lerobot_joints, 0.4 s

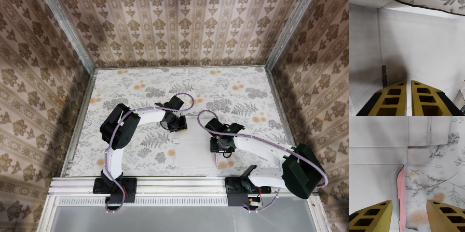R joints 42 70 38 -51 7 42, 165 -189 56, 17 -3 -99, -3 -100 2, 39. L joints -40 116 71 -24 21 -48, 291 -21 14, 1 -48 -88, 6 -87 48, 0. Camera -169 0 946, 50 3 -86, 0 -100 -3
{"right_j1.pos": 42.0, "right_j2.pos": 70.4, "right_j3.pos": 38.2, "right_j4.pos": -51.0, "right_j5.pos": 7.5, "right_j6.pos": 42.1, "right_grip.pos": 42, "left_j1.pos": -40.3, "left_j2.pos": 115.8, "left_j3.pos": 71.0, "left_j4.pos": -24.2, "left_j5.pos": 20.7, "left_j6.pos": -47.9, "left_grip.pos": 0}

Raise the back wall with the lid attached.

{"right_j1.pos": 42.2, "right_j2.pos": 75.2, "right_j3.pos": 33.1, "right_j4.pos": -40.9, "right_j5.pos": 7.3, "right_j6.pos": 42.1, "right_grip.pos": 43, "left_j1.pos": -40.7, "left_j2.pos": 116.2, "left_j3.pos": 70.0, "left_j4.pos": -22.9, "left_j5.pos": 18.9, "left_j6.pos": -48.2, "left_grip.pos": 0}
